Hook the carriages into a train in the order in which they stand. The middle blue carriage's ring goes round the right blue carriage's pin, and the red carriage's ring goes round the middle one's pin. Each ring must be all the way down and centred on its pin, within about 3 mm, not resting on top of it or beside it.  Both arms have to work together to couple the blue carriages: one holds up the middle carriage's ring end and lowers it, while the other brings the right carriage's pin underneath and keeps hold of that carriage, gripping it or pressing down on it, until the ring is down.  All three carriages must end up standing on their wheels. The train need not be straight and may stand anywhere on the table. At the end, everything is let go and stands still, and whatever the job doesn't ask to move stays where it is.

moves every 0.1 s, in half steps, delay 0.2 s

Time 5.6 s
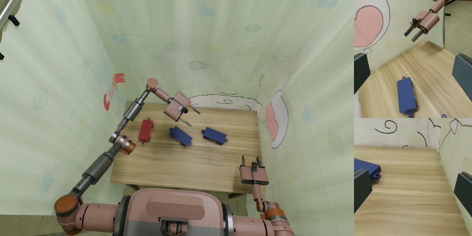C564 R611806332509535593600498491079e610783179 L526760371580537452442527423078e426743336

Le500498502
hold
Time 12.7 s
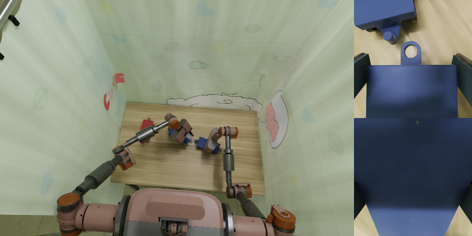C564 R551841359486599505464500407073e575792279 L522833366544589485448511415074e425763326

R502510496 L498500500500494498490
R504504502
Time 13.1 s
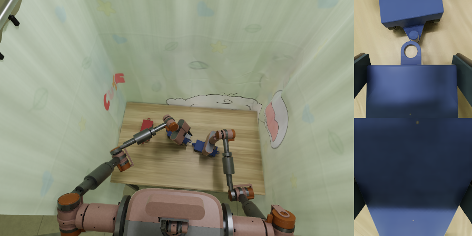C564 R548842356485599505465500406073e578794277 L521834367545588488454512412074e422766325

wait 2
R485500507
R471500514
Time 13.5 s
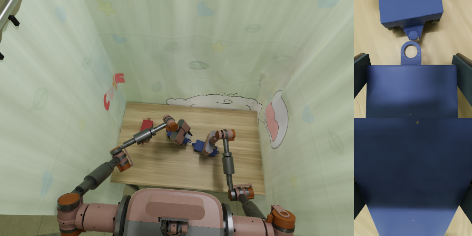C564 R548842356485599505465500406073e578794277 L521834367545588488454512412074e422766325

R475500512
R485500507e519496517
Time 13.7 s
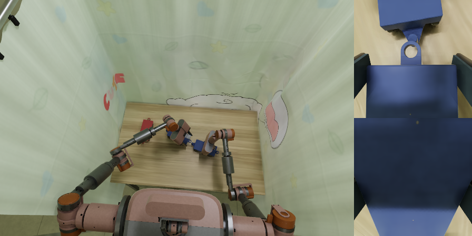C564 R546842357485599505465500406073e577793277 L521834367545588488454512412074e422766325

R494500504e531500514 L500508500
L500514500
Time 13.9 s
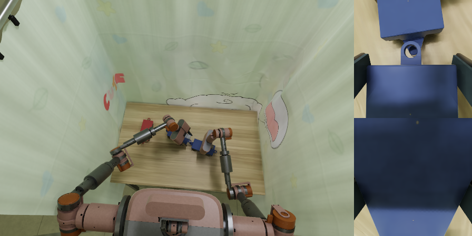C564 R543842358485599505465500406073e577792279 L521834367545588488454512412074e422766325

L500510500
hold
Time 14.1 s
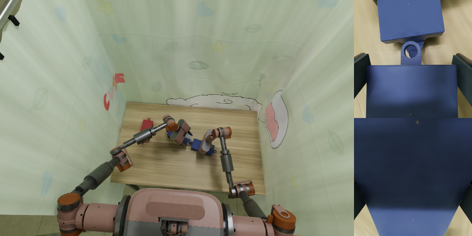C564 R543842358485599505465500406073e579792280 L521834367546588488454512412074e422766325

hold
hold
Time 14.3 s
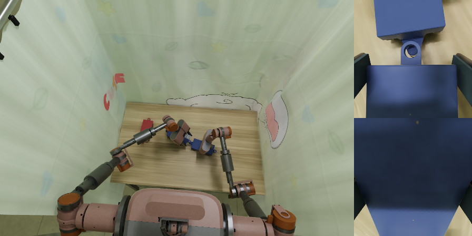C564 R543842358485599505465500406073e580792280 L520835367545588488454511412074e422766325

hold
L504500500
hold
L502502500
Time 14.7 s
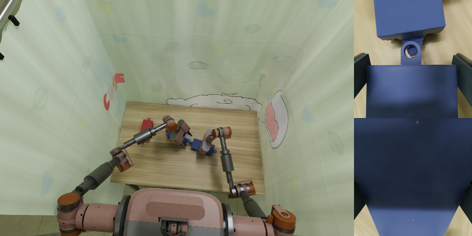C564 R543842358485599505465500406073e580792280 L520835367545588488454511412074e422766325

L500504500
L500506500
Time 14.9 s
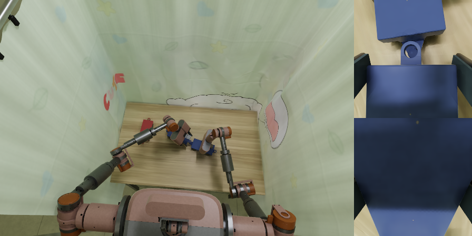C564 R543842358485599505465500406073e580792280 L521835367546588488454512412074e422766325

L500506500
L500504500
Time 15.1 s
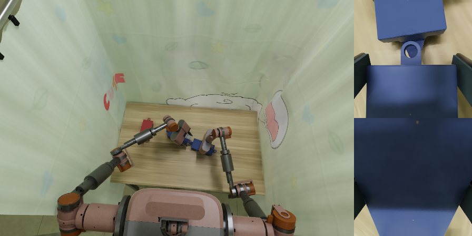C564 R543842358485599505465500406073e580792280 L521836367546588488454512412074e423766325

L500504500
hold
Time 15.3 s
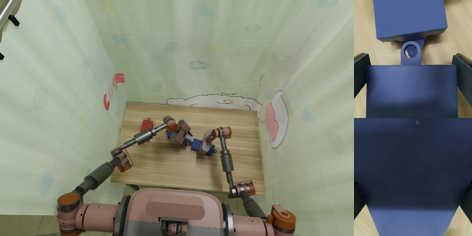C564 R543842358485599505465500406073e580792280 L521836367546588488454512412074e423766325

L500504500
L500506500
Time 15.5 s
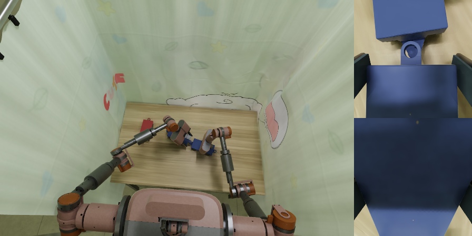C564 R543842358485599505465500406073e580792280 L521836367546588488454512412074e423766324

L500506500
L500504500
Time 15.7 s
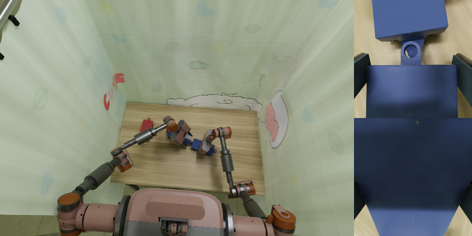C564 R543842358485599505465500406073e580792280 L521837367546588488454512412074e423766324

L500504500e505508492
L500506498e505508492
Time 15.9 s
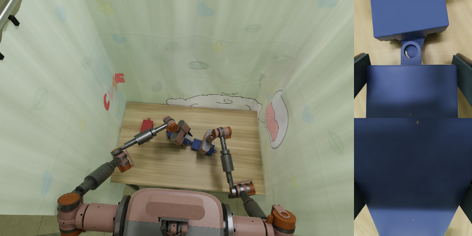C564 R543842358485599505465500406073e580792280 L521837367546588488454512412074e423766324

L500506498
L500506500
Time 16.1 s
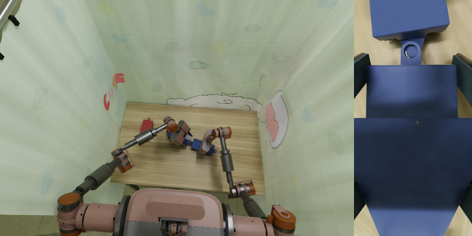C564 R543842358485599505465500406073e580792280 L521838367545588488454512412074e424767324

L500504500
L500504500
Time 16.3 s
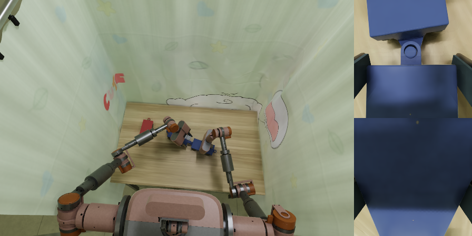C564 R543842358485599505465500406073e580792280 L521839367545588488454512412074e424767323

L500504500
L500506500
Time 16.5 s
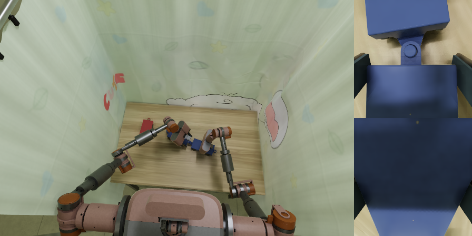C564 R543842358485599505465500406073e580792280 L521839367545588488454512412074e424767323

L500506500
hold
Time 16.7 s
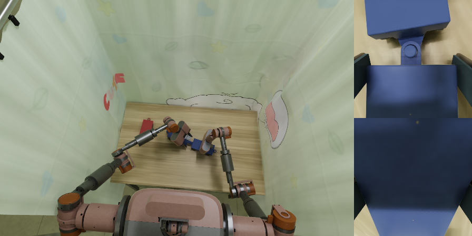C564 R543842358485599505465500406073e580792280 L521839367545588488454512412074e424767323

hold
hold
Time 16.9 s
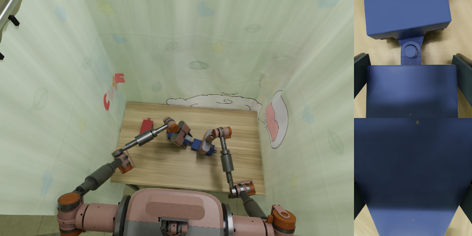C564 R543842358485599505465500406073e580792280 L521840367545588488454512412074e424767323

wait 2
L498502500500500502514
L500502500500500502505
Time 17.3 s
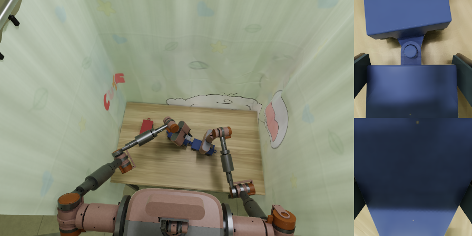C564 R543842358485599505465500406073e580792280 L521840367545588488454512412074e424767323

hold
hold
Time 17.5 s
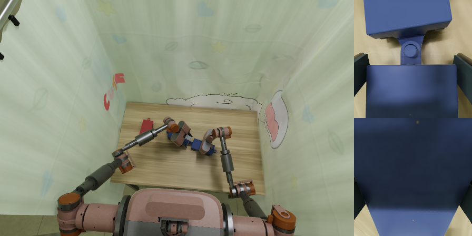C564 R543842358485599505465500406073e580792280 L521840367545588488454512412078e424767323

hold
hold
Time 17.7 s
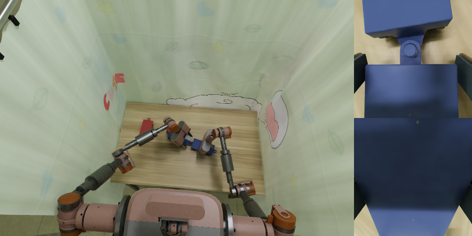C564 R543842358485599505465500406073e580792280 L521840367545588488454511412079e424767323

L498486498
L498474496
L498460496
L498450496
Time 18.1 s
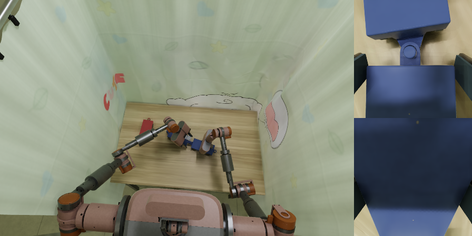C564 R543842358485599505465500406073e580792280 L521839366545588488454511412079e424767323

L498456496
L498464498
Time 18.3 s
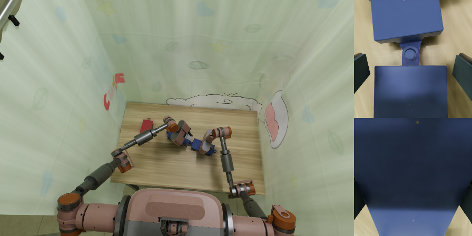C564 R543842358485599505465500406073e580792280 L521834366545588488454511412079e423767324

L498482498
L500494500
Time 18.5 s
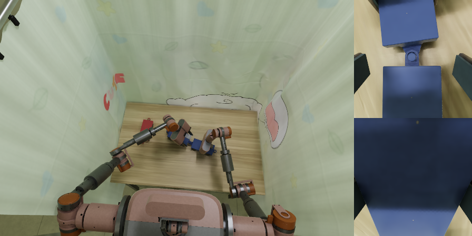C564 R543842358485599505465500406073e580792280 L521830365545588488454512412079e422766325

hold
hold
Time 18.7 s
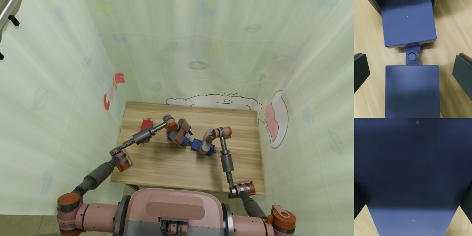C564 R543842358485599505465500406073e580792280 L521828365545588488454512412079e421766325

L496500504500496500500e498502500
L487500517498490502500e498500500
L477498536496480506500e500496502
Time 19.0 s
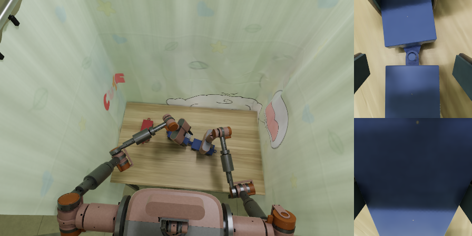C564 R543842358485599505465500406073e580792280 L521828366545588488455512412079e421766325

L466498551495470510500e502496504
L453496562493460513500e500494504
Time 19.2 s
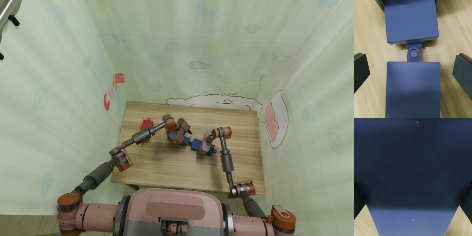C564 R543842358485599505465500406073e580792280 L519828368545589490459510410079e421766325

L441496571491452513500e500494504
L430496578491446515500e500494504
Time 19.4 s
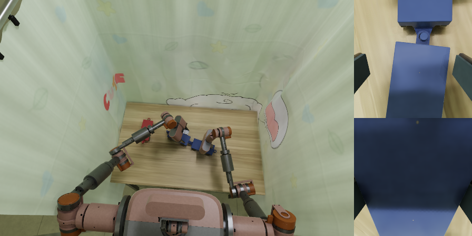C564 R543842358485599505465500406073e580792280 L515828373542591493470506405079e421766325

L420496578489440515500e500492506
L411496575489436515500e500492506
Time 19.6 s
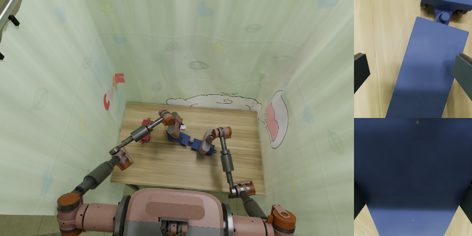C564 R543842358485599505465500406073e580792280 L508828381538593497489502401079e421765326

L405496569487432517500e502490506
L400496562487430517500e504490506
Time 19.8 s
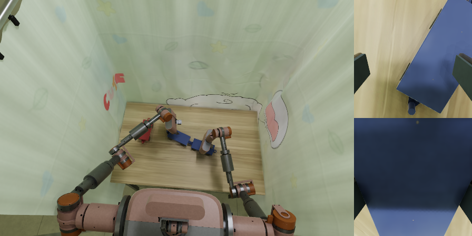C564 R543842358485599505465500406073e580792280 L500828389533595502512498401079e421764326

L400496554487430515500e502490506
L399498544487430515500e502490504
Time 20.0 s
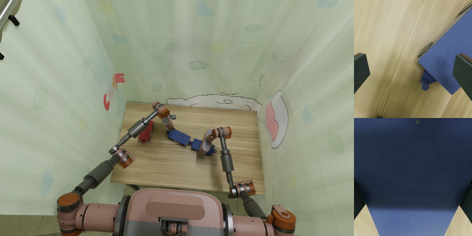C564 R543842358485599505465500406073e580792280 L490828396526597505537495407079e421763327

L402500534489432515500e502492504
L410500525489436513500e502492504
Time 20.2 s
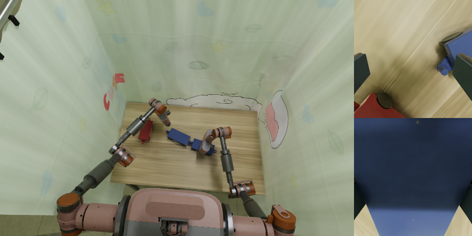C564 R543842358485599505465500406073e580792280 L479827401519598506560493420079e421762327

L417502516489442511500e502492504
L427500510491446511500e502492504
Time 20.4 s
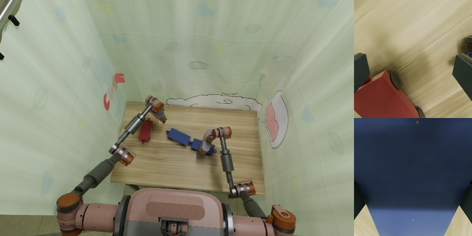C564 R543842358485599505465500406073e580792280 L469828404512599506579494438079e422761328

L438502505493454511500e502496502
L452500502495464508500e502496502
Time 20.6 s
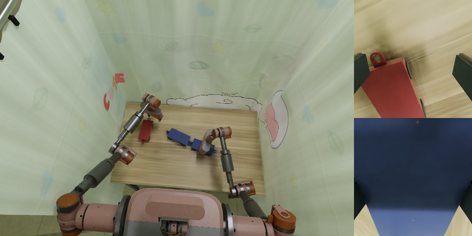C564 R543842358485599505465500406073e580792280 L461828406507600504590496457079e422761328

L466500499496474506500e502498500
L480500500498486504500e502498500
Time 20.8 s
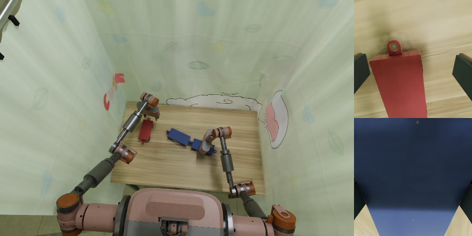C564 R543842358485599505465500406073e580792280 L455828406502600503596498472079e422760328

L492502499e502498500
hold
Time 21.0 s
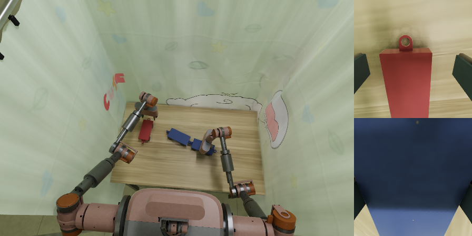C564 R543842358485599505465500406073e580792280 L452828406500600502598500479079e422760328

hold
hold
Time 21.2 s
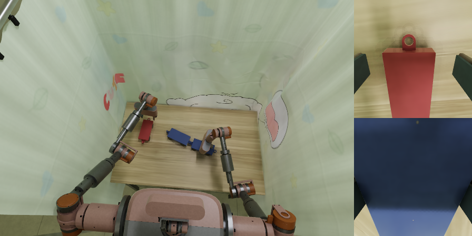C564 R543842358485599505465500406073e580792280 L451828406500600502598501480079e422760328

hold
L495512492498498498500
L491522487496498498500
L493530488
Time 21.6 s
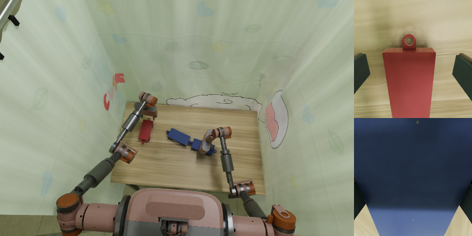C564 R543842358485599505465500406073e580792280 L451828406500600501598500481079e422760328

L498532496e478500506
L500520500e481496508
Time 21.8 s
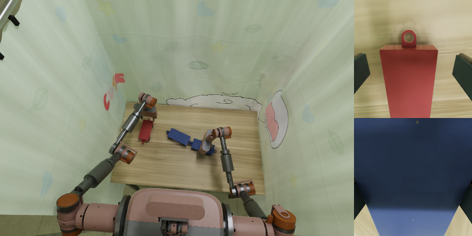C564 R543842358485599505465500406073e580792280 L450830404500600500598500481079e421761328

L494508500
hold
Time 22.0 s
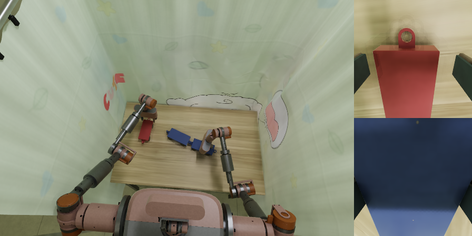C564 R543842358485599505465500406073e580792280 L450834404501600499598499482079e420762328

hold
hold
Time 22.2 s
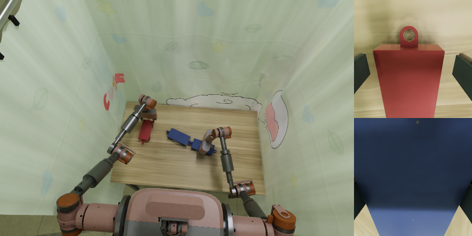C564 R543842358485599505465500406073e580792280 L450834404500600499598499482079e419762328

hold
L500502504
L496504506
L498510504
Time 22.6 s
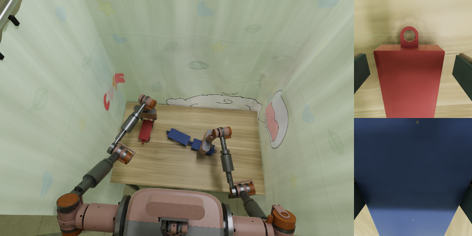C564 R543842358485599505465500406073e580792280 L450834404500600499598499482079e419761328

L500516502e489490509
L500522500e485490509
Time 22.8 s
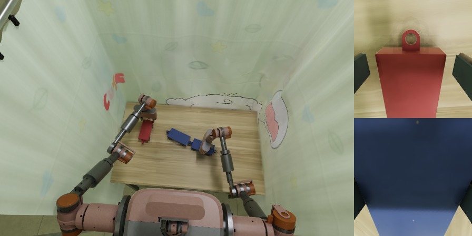C564 R543842358485599505465500406073e580792280 L449835405500600499598500482079e419761329

L496524500
L498518500
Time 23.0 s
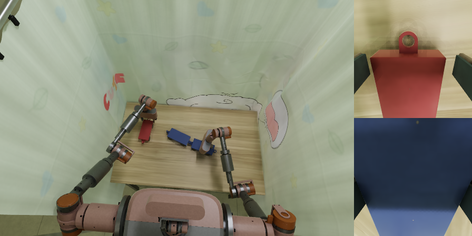C564 R543842358485599505465500406073e580792280 L450837405501600499598499481079e418760329

L500514498
L500506500500500502476
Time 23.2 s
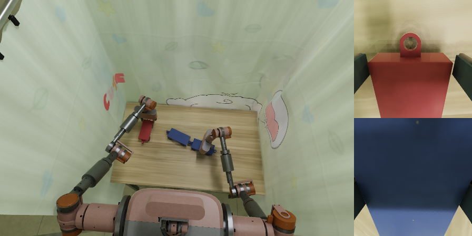C564 R543842358485599505465500406073e580792280 L449839405500600499598499481079e417760329

L500502500500500502476e492492507
L500500500500500500484e492494507
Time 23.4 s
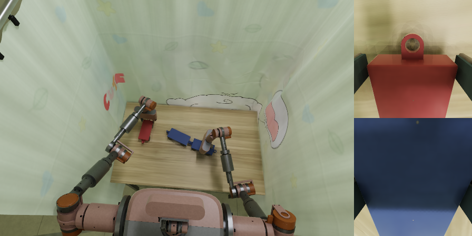C564 R543842358485599505465500406073e580792280 L449840405500600499598500482075e417760330

L498500500500500500483
L498500500500500500483
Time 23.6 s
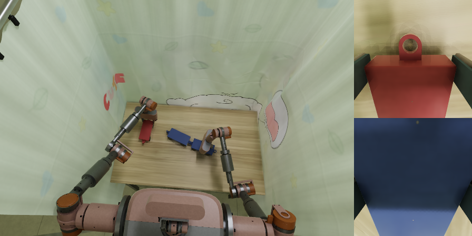C564 R543842358485599505465500406073e580792280 L450840405500600499598500481072e417760330

hold
hold
